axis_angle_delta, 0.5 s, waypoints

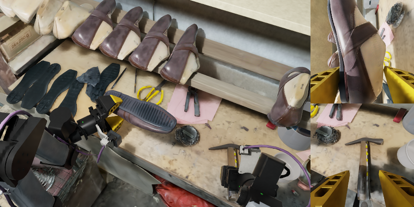R 271 -258 75, 65 9 -76, 13 -99 -1, 58. L 347 135 161, 72 -69 -2, 0 2 -100, 85. Camera -78 -79 814, 59 14 -80, 24 -97 1

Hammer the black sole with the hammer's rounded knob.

right position: 1.6 0.3 -3.2; rotation: -0.64 0.17 -0.75 0.6
left gripper: 4.4
